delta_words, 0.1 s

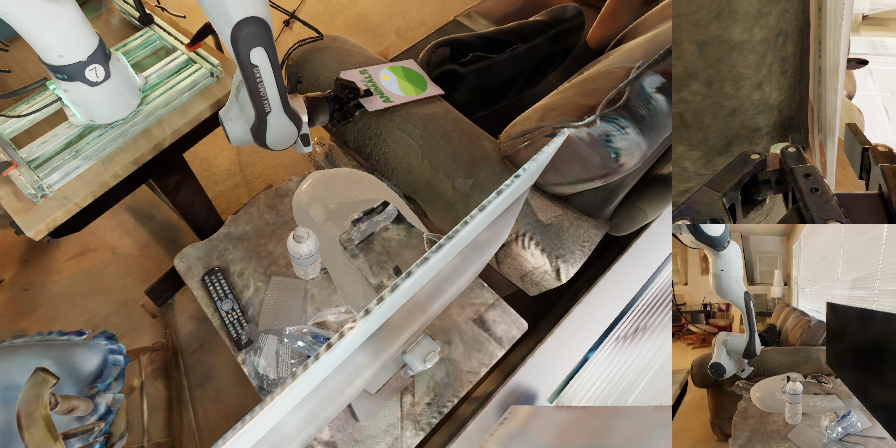R 71 652 668, 88 18 43, 14 -98 13, 34. Camera 814, 0 89 45, 100 0 0

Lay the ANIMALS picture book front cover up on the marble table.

R left 1 up 3 near 2 tipaway 0 open 1
